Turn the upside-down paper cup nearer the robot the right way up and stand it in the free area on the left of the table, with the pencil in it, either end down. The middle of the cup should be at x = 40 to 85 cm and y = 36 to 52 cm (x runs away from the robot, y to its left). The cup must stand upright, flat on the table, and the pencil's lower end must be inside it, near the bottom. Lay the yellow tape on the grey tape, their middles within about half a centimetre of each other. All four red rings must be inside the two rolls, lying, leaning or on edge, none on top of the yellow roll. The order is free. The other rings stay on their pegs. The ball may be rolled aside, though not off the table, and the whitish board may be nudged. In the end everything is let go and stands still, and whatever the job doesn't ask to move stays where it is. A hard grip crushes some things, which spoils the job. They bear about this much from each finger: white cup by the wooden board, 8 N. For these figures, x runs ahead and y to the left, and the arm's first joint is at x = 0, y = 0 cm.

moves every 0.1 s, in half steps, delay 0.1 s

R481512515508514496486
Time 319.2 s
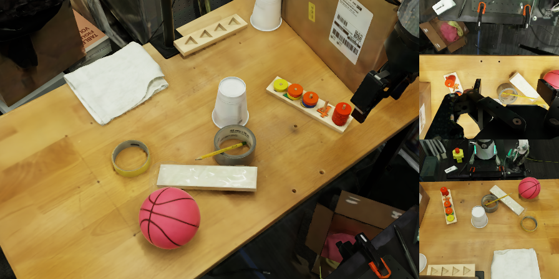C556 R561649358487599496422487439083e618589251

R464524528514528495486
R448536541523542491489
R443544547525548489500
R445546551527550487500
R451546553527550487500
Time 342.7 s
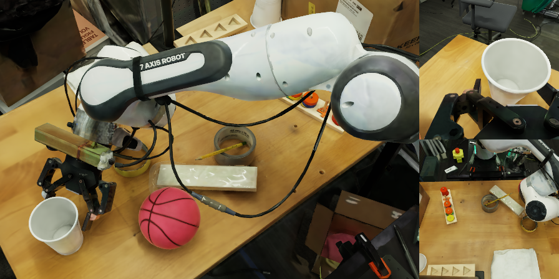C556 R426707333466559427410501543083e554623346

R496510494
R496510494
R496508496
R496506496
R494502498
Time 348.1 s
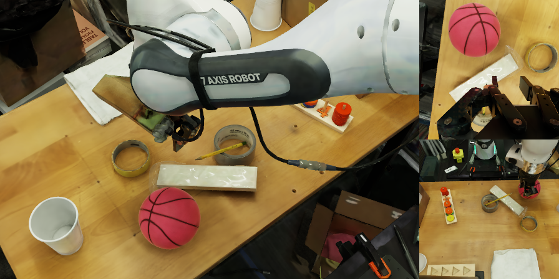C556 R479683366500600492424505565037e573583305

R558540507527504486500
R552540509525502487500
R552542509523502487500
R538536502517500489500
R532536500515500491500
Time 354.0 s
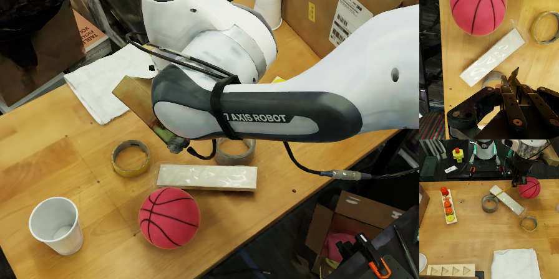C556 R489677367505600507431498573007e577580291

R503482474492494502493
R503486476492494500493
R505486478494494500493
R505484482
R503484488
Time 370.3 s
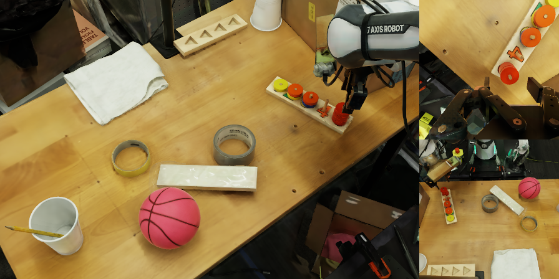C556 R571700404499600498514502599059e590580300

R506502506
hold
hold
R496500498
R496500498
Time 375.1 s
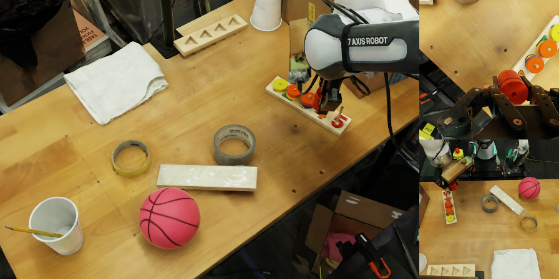C556 R555698399496600500509500600036e589579297

R435492480498506492490
R433492482500506492490
R433494484500506492490
R431496486500504494490
R430496490500504494490
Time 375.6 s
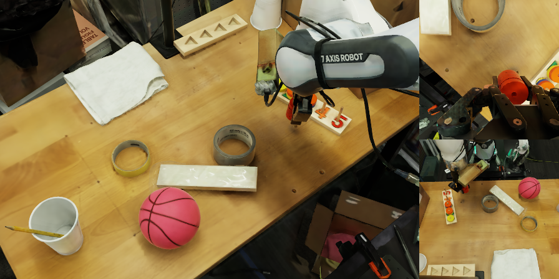C556 R540699393497600500510501600036e586579296

R428496492500506494490
R424494496502506494490
R420494499502506496490
R418494501504506496490
R424494506504506496490
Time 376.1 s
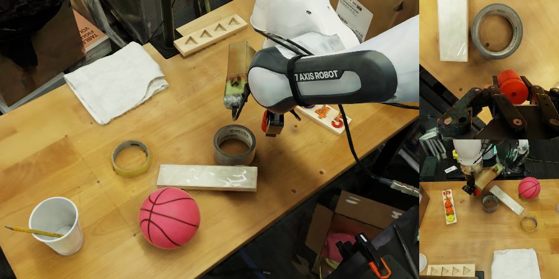C556 R528701387498600499509502600036e584580297

R429492508502506496490
R441492511502506496490
R459490518502506496490
R467488518502506496490
R469488520502504496490
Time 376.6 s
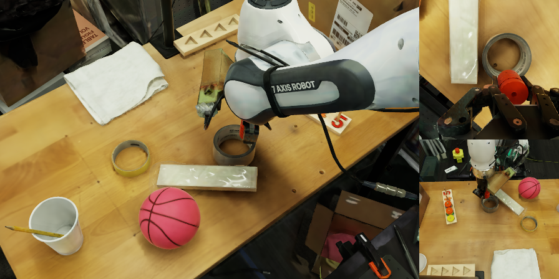C556 R516702383498600499510502600036e580581299

R469486518504504496490
R469486516504504496490
R471486516504506496490
R473488518504506496490
R473488518504506496490
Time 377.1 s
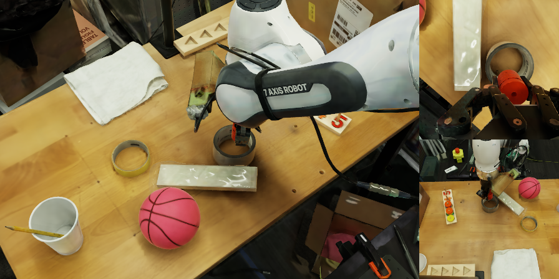C556 R512703382498600498510502600036e579581300

R477488521504504496490
R483486523504504496490
R487486523504504496490
R491486526504504496490
R491486524504504496490
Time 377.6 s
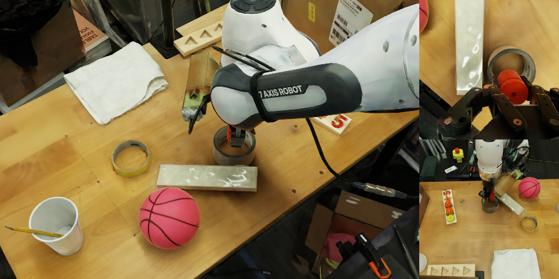C556 R510703382498600498510502600036e578581301

R491486524504504496490
R493488522502504496490
R497492514
R502496506
R506498500
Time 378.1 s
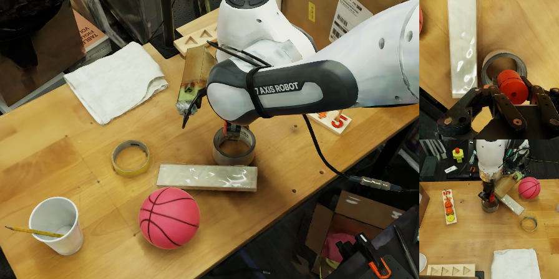C556 R508701385499600501512500599036e577582302

R506498496
R506498496
R504498498
hold
hold
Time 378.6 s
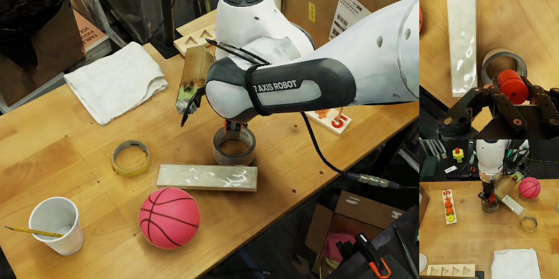C556 R509701385500600500512500599036e577582303

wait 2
R502522498
R506546496
R506568496
R504586498
R500582500
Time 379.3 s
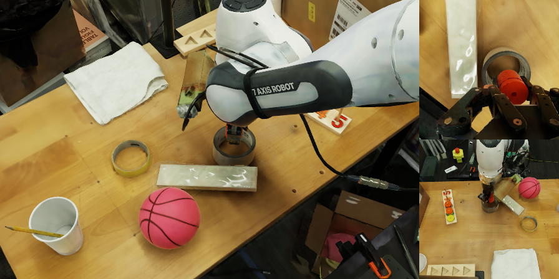C556 R509706384501600498512502599036e576583304

R500574502
R498556504
R500544504
R500532504506502502490
R500526502506502502490
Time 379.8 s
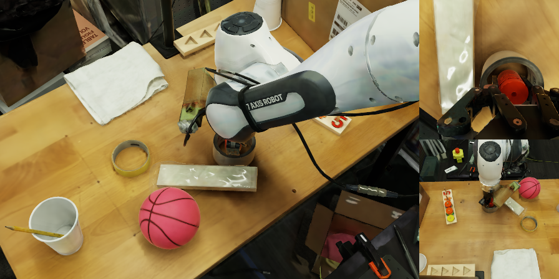C556 R509717384501600498511502599036e572585310

R502518502506500502514
R500514500504500504507
R500510500504500504507
R500510500
R500510500
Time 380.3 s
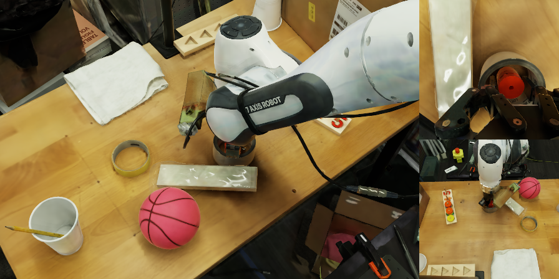C556 R509718385501600498511502599043e572585311

R500510500
R502508498
R502506498
hold
hold
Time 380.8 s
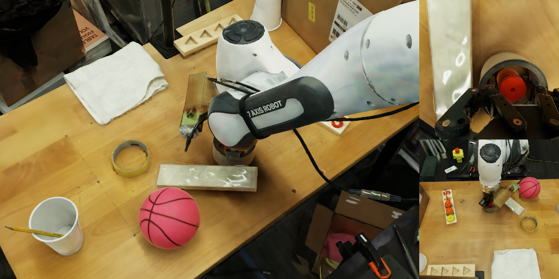C556 R509719384500600500511500599043e572585311

R504486496
R509472490
R509424490
R509380488
R509392486
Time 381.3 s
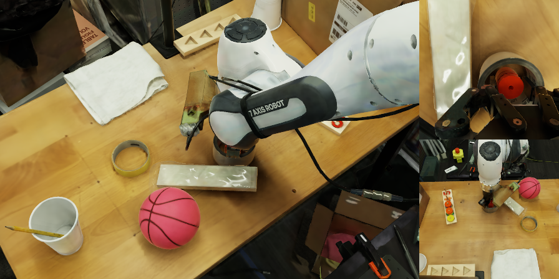C556 R509718385499600501512499599043e572585310

R507418486
R505456488
R503484488
R501496488494498498500
R501498488494498498500
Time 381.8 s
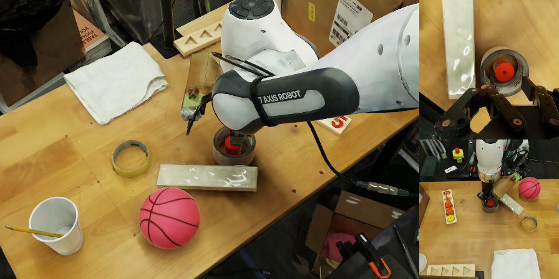C556 R510705385499600502512498599043e577582302

R498496492
R496494496
R494494498
R494494500
R496496502
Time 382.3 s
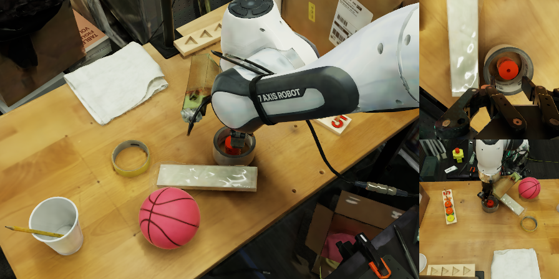C556 R511705383500600500512500599043e577582302

hold
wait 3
R492500504e496502506
R465498510500498500500e483508517
R429496520500494500500e466518536
R386498530498490500500e443530555
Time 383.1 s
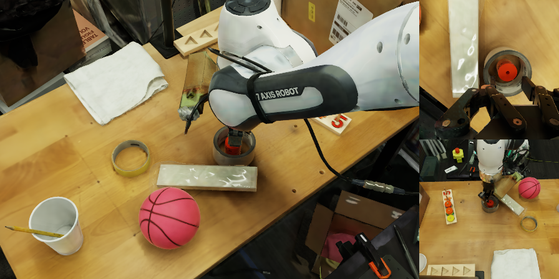C556 R508703384500600500510500599043e576582303

R350504536498486500500e418546573
R322514538498486500500e399562582
R310524535498486498500e385576586
R308534529498488496500e377586579
R318538522500488496500e380592567
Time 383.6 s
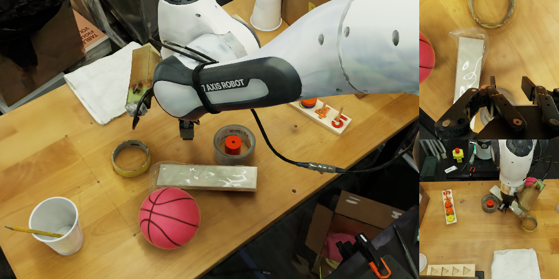C556 R481701386498600499499501600043e564588311

R339540519502490496500e389590554
R371538517502494496500e408582541
R411530517504498494500e432564530
R451522521504502494500e457544522
R479514525504504496500
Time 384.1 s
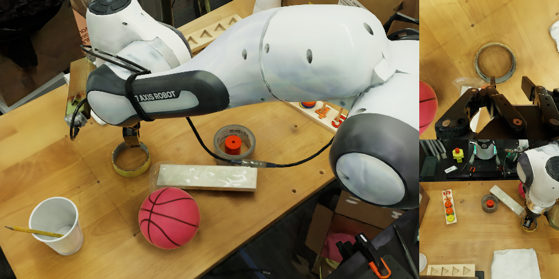C556 R455706384498600498490502599043e549600319

R495510524504506496500
R501508522504506496500
R503508518504506496500
R501508516504504496500
R501510512504504496500
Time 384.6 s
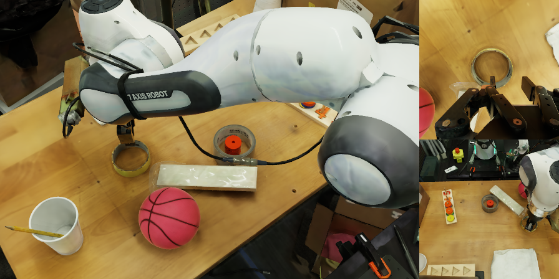C556 R453706385498600498490502600043e547602320

R502508508
R500504504
hold
hold
hold
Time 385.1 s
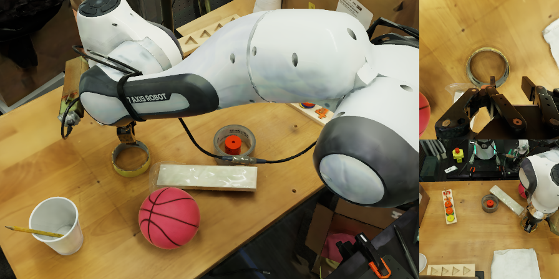C556 R453707387500600500492500600043e546604321

hold
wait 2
R496524504500500500487
R489546509500500500487
R489562511500500500490
R485568513
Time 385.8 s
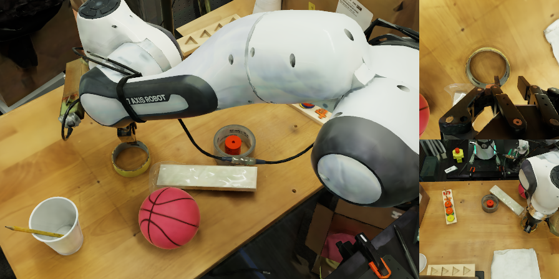C556 R453709387501600500492501600031e545604321

R485558513
R485546513
R487530511
R489520511504500504500
R489512511504500504500
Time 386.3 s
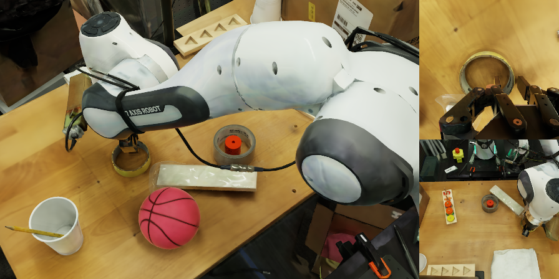C556 R453719387502600498492502600030e542609323

R489506509504500504500
R489504509504500506470
R489504509504500506470
R491504510504500504473
R494506508504500504482
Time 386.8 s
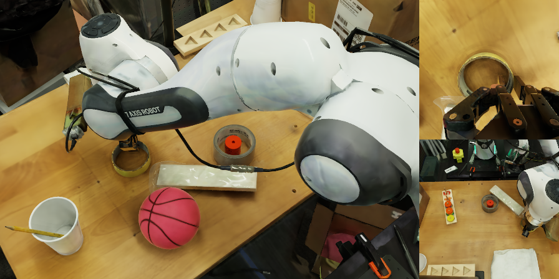C556 R453720388502600499492501600018e542609324

R496506506502500504492
R498506504
R500506502
R502506500
R502506500
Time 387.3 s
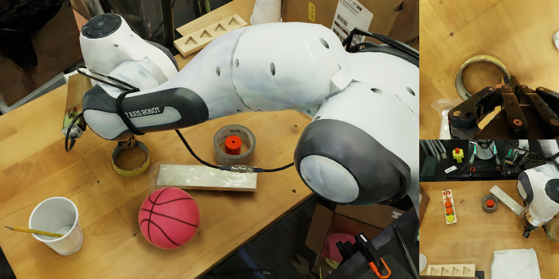C556 R451720389500600500492500600005e542609324

R504506500
R504506500
R504506500
R506480500
R508452500
R514406501
R520362499
R546358495
R569372492
R589416489494498496496
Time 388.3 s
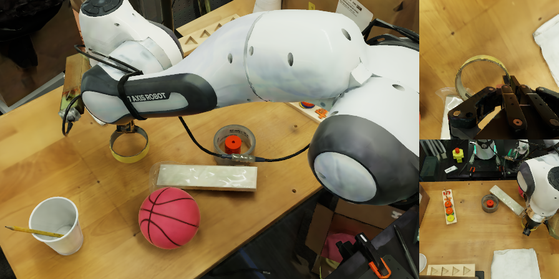C556 R453706392498600503493497600005e546604322

R603456486494496496496
R607480480492496496496
R607490480492496498496
R601488482494496500496
R597486481496496502496
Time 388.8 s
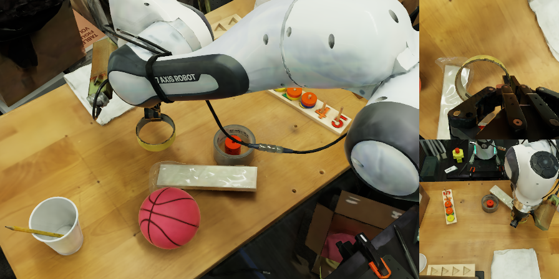C556 R469702394501600502494498600005e554597319

R595482479496496502496
R595482479496496504496
R595482479496496504496
R595482481496496504496
R595482481496496504496
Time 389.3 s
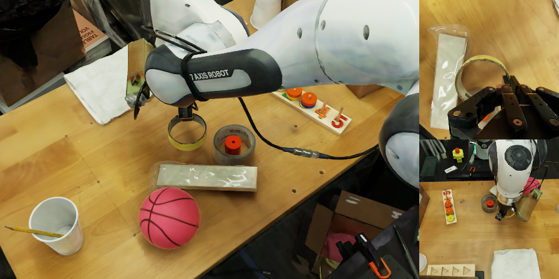C556 R485703395501600501494499600005e562591316

R591482483496496504496
R565480480
R557480479
R551482481
R549482481
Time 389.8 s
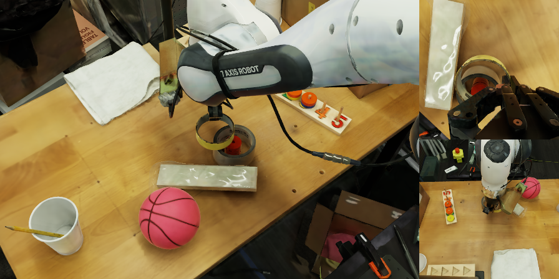C556 R499704396501600501494499600005e568587312

R539482482
R531486484
R523490483
R519494483
R519494485
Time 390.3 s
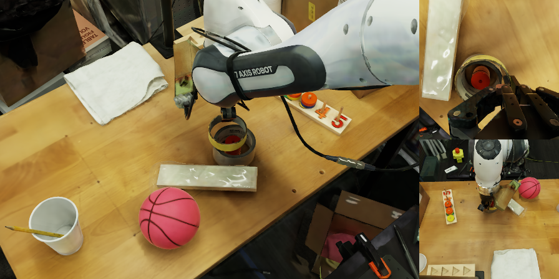C556 R505705396501600501493499600005e570586311

R517494485
R517492487
R517492487
R513488487
R511486487
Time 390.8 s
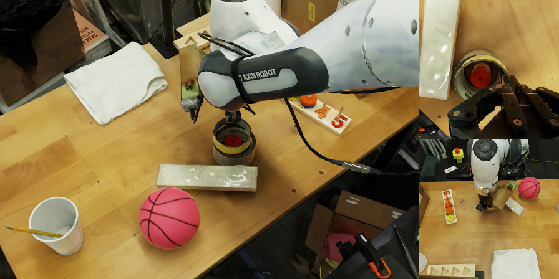C556 R507708396501600501493499600005e571586311

R509486486
R509486486
R507486486
R503486490
R500488492
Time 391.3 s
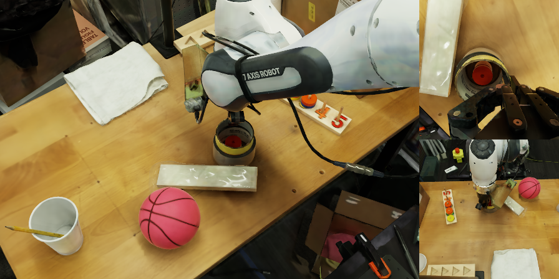C556 R509707395500600500492500600005e572585310

R500492494
R500496496
hold
hold
hold
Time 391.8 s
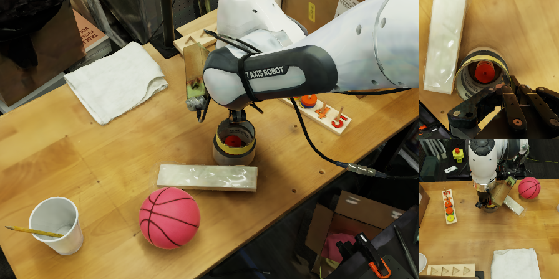C556 R509706394499600500492500600005e573585309

hold
R496502502
R496500502
R496500502
R496500502
R496500502
R496500504
R498500504
R498502504
R498502504
R498502502
R498504502
R500510502502500496496
R500518502502500492496
R500518502505502490496
R502518502505502490496
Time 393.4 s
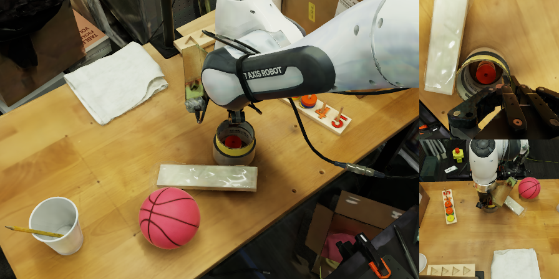C556 R509707394500600499491501600005e572585310

R502512504504502492496
R502506504504500492496
R504506504504500494523
R504506504504500494523
R504506504504500494520
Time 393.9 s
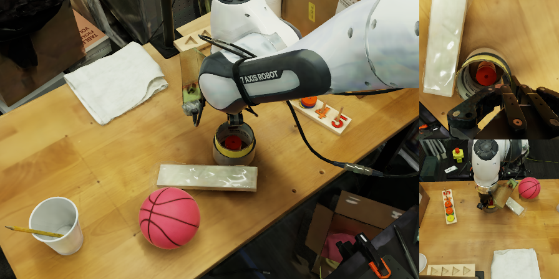C556 R508708394502600499492501600006e571586310

R504504504504500494512
R502502504
hold
hold
hold
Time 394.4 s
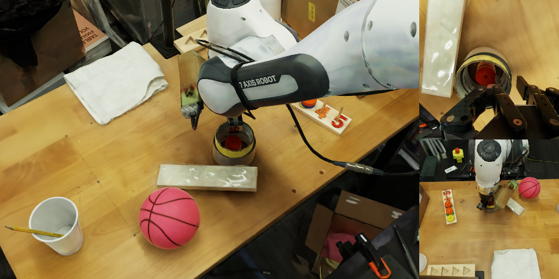C556 R509708394505600501492500600027e571586311

hold
hold
hold
hold
R502486498
R502474494
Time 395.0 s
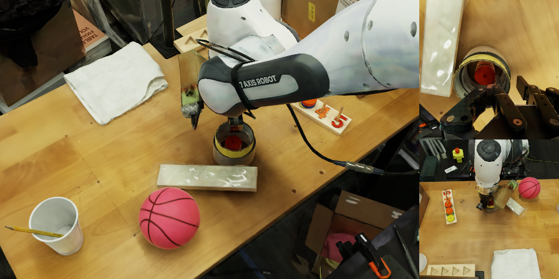C556 R509708394505600501492499600027e571586310

R502436494
R504400492
R507372490
R507358488
R509396488
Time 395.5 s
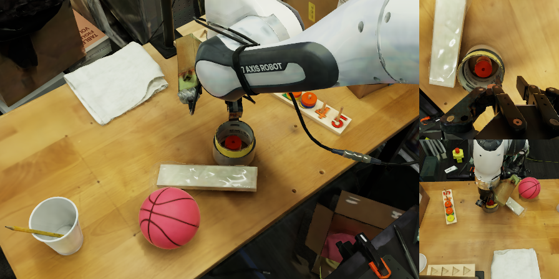C556 R508696395505600501492499600027e573584308

R509440486
R507478488
R507498488
R505502490
R505502490
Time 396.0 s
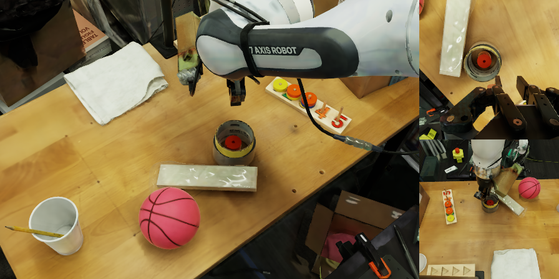C556 R509686395505600502492498600027e576582303

R502502492
R502502492
R502500494
R500500496
R500500496
R500500496
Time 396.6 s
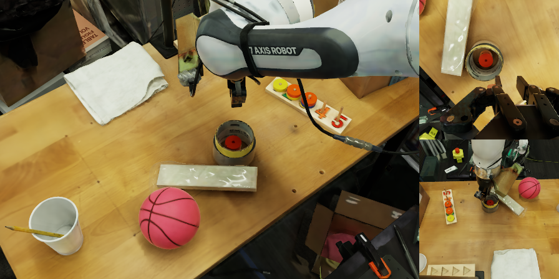C556 R509686394505600501492499600027e576582303

hold
hold
hold
hold
hold
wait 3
